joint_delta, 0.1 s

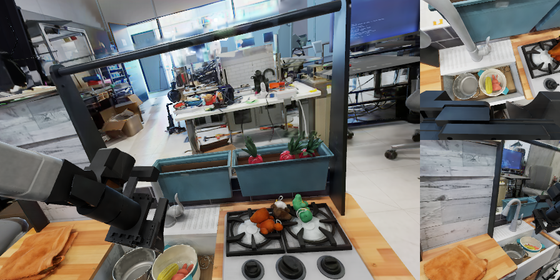R joints -9 138 88 -10 0 1, 497 -76 206, 49 -8 -87, -16 -99 0, 74. Camera 203 -352 573, 90 23 -38, 16 -97 -20

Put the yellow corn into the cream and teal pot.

R505472499502501499500
